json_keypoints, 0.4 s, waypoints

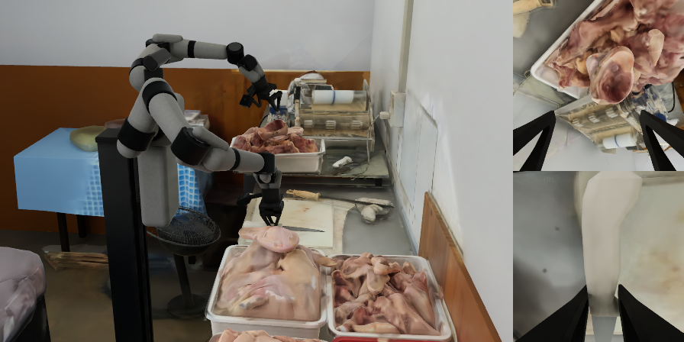R 370 -78 63, 8 0 -100, 6 100 1, 30. L 303 419 327, 26 36 -89, -80 59 0, 89. Camera 509 -1748 861, -11 93 -34, 99 12 0
{"right": {"points": [359.9, -78.4, 182.5, 368.4, -103.2, 62.8, 371.3, -53.6, 63.1]}, "left": {"points": [271.7, 375.9, 434.7, 259.3, 451.7, 327.6, 347.1, 386.8, 327.1]}}

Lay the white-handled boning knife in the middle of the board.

{"right": {"points": [367.5, 37.8, 180.6, 377.9, 29.0, 61.0, 377.9, 49.0, 61.2]}, "left": {"points": [271.8, 375.9, 434.6, 259.1, 452.0, 327.6, 347.6, 386.6, 327.1]}}
